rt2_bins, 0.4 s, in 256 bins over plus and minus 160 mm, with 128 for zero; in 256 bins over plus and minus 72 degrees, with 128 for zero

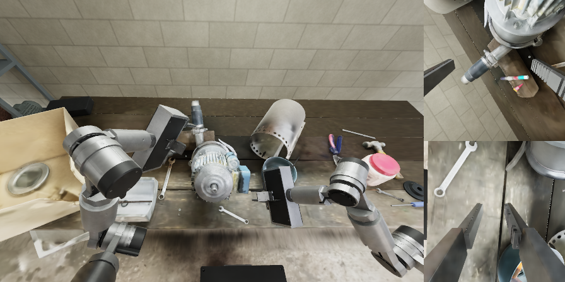R 393 35 97, 29 33 -90, 94 8 33, 25. L 522 282 276, 58 -33 -74, -55 52 -66, 92. Camera 204 208 701, 59 -2 -81, -1 -100 2

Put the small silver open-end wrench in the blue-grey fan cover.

0 112 159 110 146 144 101 189 128 128 128 128 128 128 1
